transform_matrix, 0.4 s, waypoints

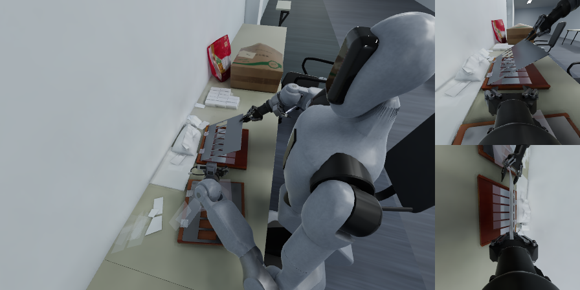R 321 -387 144, 75 8 -65, 65 9 76, 12. L 395 -141 33, 10 -85 -52, -99 -12 0, 90. Camera 224 486 876, 18 -66 -73, -96 -26 0
right matrix: -0.122 0.647 0.753 0.321 0.992 0.091 0.082 -0.387 -0.016 0.757 -0.653 0.144; gripper: 0.012
left matrix: 0.066 -0.993 0.103 0.395 -0.515 -0.122 -0.849 -0.141 0.855 0.003 -0.519 0.033; gripper: 0.090

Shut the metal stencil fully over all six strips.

right matrix: -0.114 0.543 0.832 0.291 0.993 0.062 0.095 -0.388 0.000 0.837 -0.547 0.068; gripper: 0.027
left matrix: 0.065 -0.993 0.100 0.395 -0.514 -0.119 -0.849 -0.140 0.855 0.004 -0.518 0.033
